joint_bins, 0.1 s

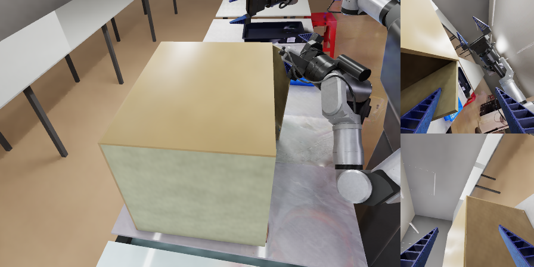R joints -55 -88 43 -53 8 -52 79, 580 -443 459, 87 47 -13, 5 -36 -93, 102. L joints -42 18 -41 -131 18 47 8, 339 -195 414, 49 -87 1, -44 -24 86, 90. Camera 425 753 848, 21 -72 -66, -97 -21 -8

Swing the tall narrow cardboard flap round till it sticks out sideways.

128 128 128 128 128 128 128 255 125 129 124 130 126 124 123 224
